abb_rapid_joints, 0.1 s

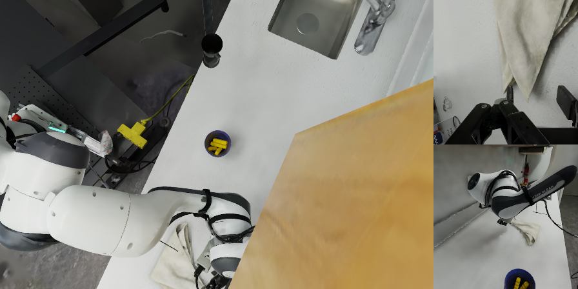R joints 19 49 3 -70 -43 97 36, 696 79 75, -1 -70 -72, 0 72 -70, 55. Camera 480 344 966, -5 5 -100, 74 68 0
MoveAbsJ [18.5,48.9,2.7,-70.4,-43.4,97.3,35.9], vmax, fine, tool0;
g_MoveTo 54.7;

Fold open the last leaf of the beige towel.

MoveAbsJ [19.3,51.8,2.0,-65.2,-44.2,94.9,34.8], vmax, fine, tool0;
g_MoveTo 55.1;
